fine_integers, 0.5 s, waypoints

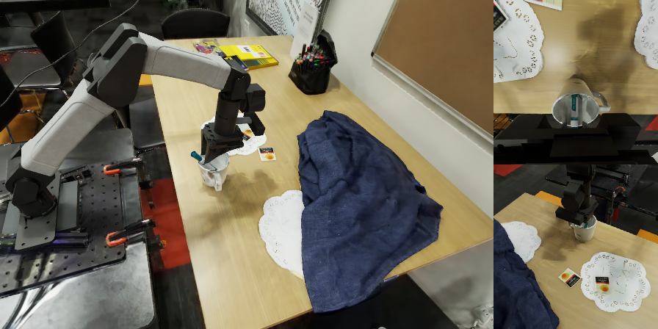R 397 55 107, -12 0 -99, 0 -100 0, 32. Camera 264 -476 650, 31 62 -72, 93 -37 9
39705,5531,10664,31316,0,-1909,3207

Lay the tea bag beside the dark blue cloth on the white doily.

43340,6327,14040,31379,-123,514,3232
